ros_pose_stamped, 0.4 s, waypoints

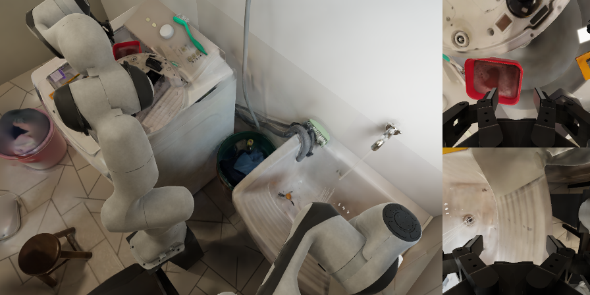R 327 -205 494, -2 -1 -100, -100 -3 2, 85. L 234 883 535, 26 6 -96, -87 45 -20, 48. Camera 28 -81 1300, 30 35 -89, 76 -65 0
right_pose: {position: {x: 0.3270, y: -0.2052, z: 0.4937}, orientation: {x: 0.716, y: -0.698, z: -0.005, w: 0.011}}
right_gripper: {position: 0.0850}
left_pose: {position: {x: 0.2336, y: 0.8832, z: 0.5348}, orientation: {x: -0.522, y: 0.842, z: -0.042, w: 0.126}}
left_gripper: {position: 0.0483}

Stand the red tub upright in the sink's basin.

left_pose: {position: {x: 0.2330, y: 0.8946, z: 0.5334}, orientation: {x: -0.521, y: 0.842, z: -0.036, w: 0.132}}
